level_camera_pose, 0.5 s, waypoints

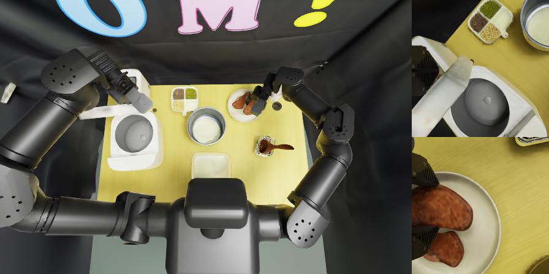R 247 971 363, 0 100 -1, -88 0 47, 59. L -301 654 278, -19 96 19, -70 0 -71, 0. Camera 1029, -2 98 19, 100 2 0
R562743341500600499412500547059 L425663320481596519430500429000

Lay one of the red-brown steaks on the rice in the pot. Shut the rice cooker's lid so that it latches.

R562735341499600500412500547054 L425666312482597518430500429000
